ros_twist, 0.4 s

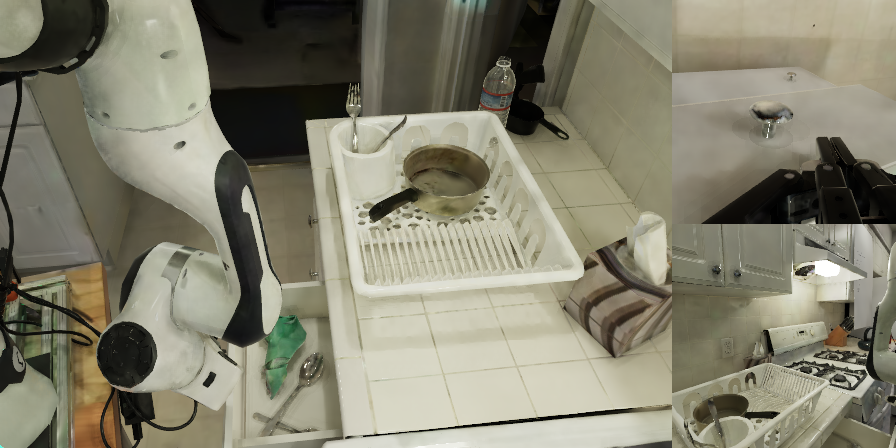R 292 57 -78, 27 48 -83, 7 85 52, 1. Camera 298 -494 706, 25 69 -68, 94 -34 0

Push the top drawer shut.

twist: {linear: {x: 0.202, y: -0.051, z: -0.003}, angular: {x: 0.27, y: -0.69, z: -0.57}}
gripper: {position: 0.001}
